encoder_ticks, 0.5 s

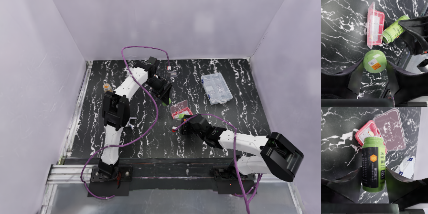R joints 49 74 27 7 14 -47, 263 -101 65, 68 40 -61, 72 -18 67, 49. L joints -25 127 116 -69 42 21, 355 29 125, -16 -66 -73, -71 -44 55, 48. Camera -162 48 952, 50 1 -87, -1 -100 -2
2606,2887,2358,2130,2211,1518,49,1767,3494,3369,1267,2522,2288,48

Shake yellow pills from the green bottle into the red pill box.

2600,2893,2361,2134,2206,1498,7,1767,3494,3369,1267,2522,2288,4
